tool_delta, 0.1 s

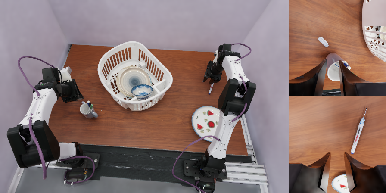R 383 835 582, -3 96 28, 93 13 -33, 32. L -331 784 435, 18 83 52, 94 -29 15, 29. Camera 906, 1 87 49, 100 -1 0

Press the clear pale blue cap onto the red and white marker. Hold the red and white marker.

R503532515488490505501 L499488519518487475501
